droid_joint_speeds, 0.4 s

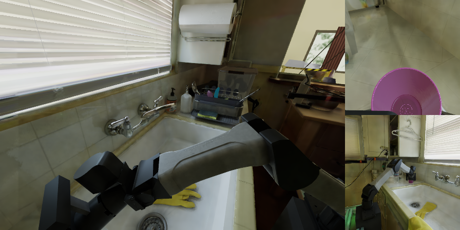R joints 27 150 122 -5 -29 -16, 557 366 202, 44 76 -47, 86 -50 -1, 74. Camera 324 385 600, 37 -82 -43, -90 -43 5

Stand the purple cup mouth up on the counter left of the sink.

[-0.07, -0.38, -0.46, 0.05, -0.07, -0.06, 0.00]
